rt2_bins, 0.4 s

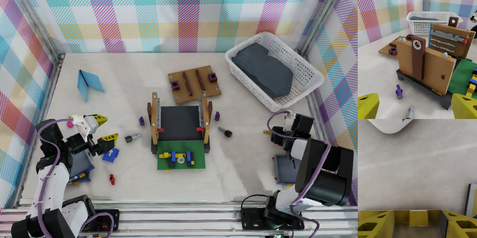R 316 -402 22, 63 -12 -77, -19 -98 0, 41. L 259 226 191, 58 -79 -20, -80 -59 1, 69. Camera -159 -6 967, 50 1 -87, -1 -100 -1

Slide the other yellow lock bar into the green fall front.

0 128 128 128 128 128 128 142 128 128 128 128 128 128 65
